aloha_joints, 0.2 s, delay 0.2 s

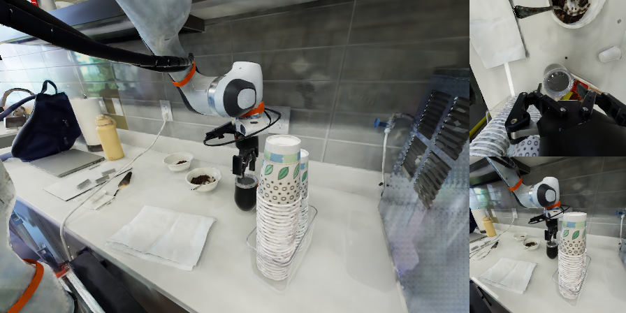R joints -15 8 9 -131 -1 138 80, 526 -53 129, 0 0 -100, 100 9 0, 88. Camera 58 -318 456, 75 50 -42, 54 -84 -3
[-0.254, 0.135, 0.156, -2.283, -0.025, 2.416, 1.396, 1.00]

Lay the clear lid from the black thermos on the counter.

[-0.250, 0.153, 0.157, -2.286, -0.032, 2.436, 1.406, 1.00]
